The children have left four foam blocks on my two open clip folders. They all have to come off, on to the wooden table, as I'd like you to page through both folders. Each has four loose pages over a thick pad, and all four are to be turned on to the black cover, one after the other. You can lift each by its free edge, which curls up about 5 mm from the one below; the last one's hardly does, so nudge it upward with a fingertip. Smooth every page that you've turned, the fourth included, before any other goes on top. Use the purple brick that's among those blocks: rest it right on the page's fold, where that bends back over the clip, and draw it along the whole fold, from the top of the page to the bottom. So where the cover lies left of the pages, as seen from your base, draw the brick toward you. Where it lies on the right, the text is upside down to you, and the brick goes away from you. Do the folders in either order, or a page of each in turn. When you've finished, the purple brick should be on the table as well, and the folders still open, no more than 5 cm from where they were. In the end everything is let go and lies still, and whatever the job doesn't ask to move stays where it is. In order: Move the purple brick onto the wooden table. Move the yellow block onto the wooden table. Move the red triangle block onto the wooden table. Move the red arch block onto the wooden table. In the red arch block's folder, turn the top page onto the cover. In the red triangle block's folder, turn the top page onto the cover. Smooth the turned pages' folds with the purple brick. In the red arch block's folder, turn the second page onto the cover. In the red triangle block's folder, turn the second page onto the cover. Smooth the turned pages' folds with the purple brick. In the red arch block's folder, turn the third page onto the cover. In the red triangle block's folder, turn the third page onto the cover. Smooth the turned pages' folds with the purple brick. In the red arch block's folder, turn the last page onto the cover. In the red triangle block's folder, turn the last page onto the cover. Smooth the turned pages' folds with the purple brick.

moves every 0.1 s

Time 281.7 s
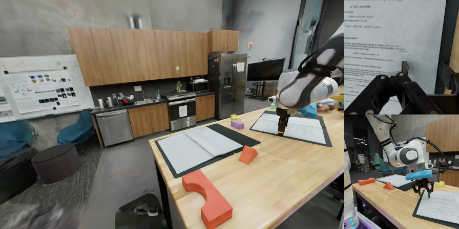C517 R647590401516597516430523433045e629453303

R503499502
R502499501
hold
hold
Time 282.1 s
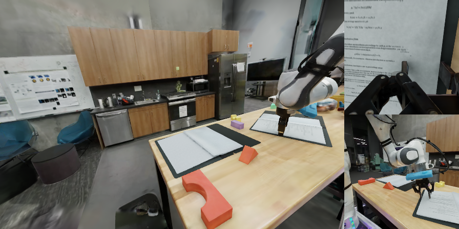C517 R647590401516597516429523434045e629453303

hold
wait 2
R501497501500499499500
R501496501501500498500
R501494501503500496500
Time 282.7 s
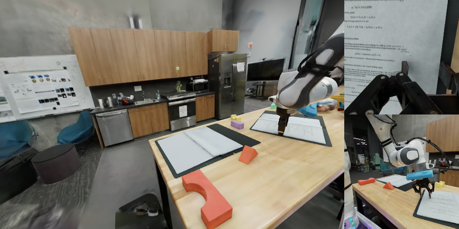C517 R648590402517597517429524433045e629453304

R501492500505500494500
R501491500506501494500
R499489500508501494500
R498487499509501495500
